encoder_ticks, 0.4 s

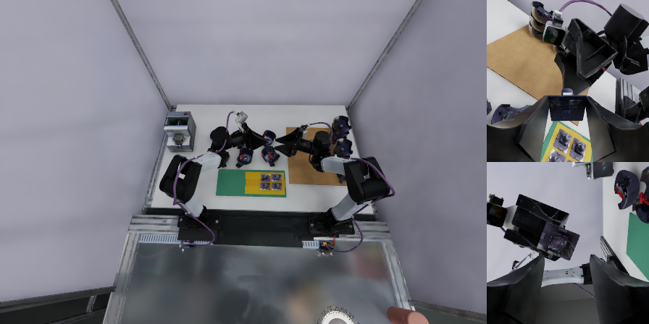R joints 16 95 39 50 -50 91, 326 -56 202, 40 91 -7, -12 -3 -99, 52. L joints -24 92 44 55 46 -35, 331 15 231, 35 -93 5, -82 -28 50, 40. Camera -182 57 966, 47 5 -88, 4 -100 -3
2225,3128,2487,2618,1475,3082,52,1779,3100,2545,2670,2570,1652,40

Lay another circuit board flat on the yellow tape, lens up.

2225,3128,2487,2618,1475,3082,52,1769,3121,2527,2721,2595,1634,28
